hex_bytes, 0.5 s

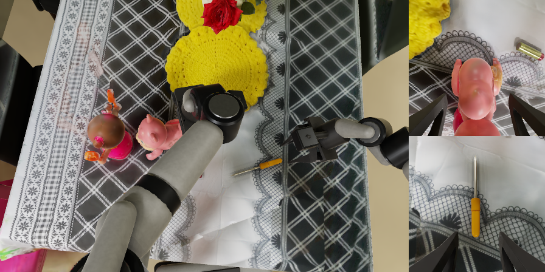R 244 733 180, -61 77 -19, -29 1 96, 42. L 4 697 235, -12 99 -3, 26 0 -96, 64. Base. Camera 804, 5 96 28, 100 -5 0

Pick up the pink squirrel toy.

80080080080080080089E8187F88C1800800800486800800800
